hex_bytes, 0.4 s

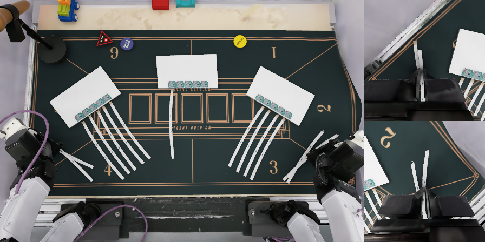R 473 792 -8, 51 76 41, 62 1 -79, 8. L -445 794 21, -49 77 41, 65 1 76, 9. Camera 813, 1 99 12, 100 -1 0

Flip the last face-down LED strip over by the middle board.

8887FA7387D57F7836FCC8988117168167E57E6FBB
